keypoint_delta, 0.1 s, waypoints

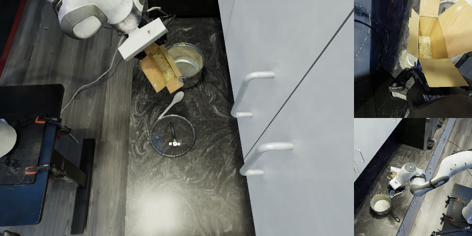R -65 659 577, 42 90 10, -82 42 -38, 43. Camera 880, 0 89 46, 100 0 0

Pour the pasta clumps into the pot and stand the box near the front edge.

R520500559459512523524480557
